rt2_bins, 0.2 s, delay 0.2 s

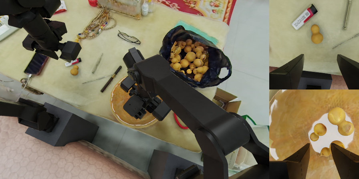R 205 -59 60, -1 0 -100, 36 93 0, 32. L 237 292 128, -1 0 -100, 11 -99 0, 50. Camera 49 -85 568, 35 14 -92, 36 -93 -1

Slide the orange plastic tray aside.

0 163 103 129 127 128 160 162 128 128 128 128 128 128 106
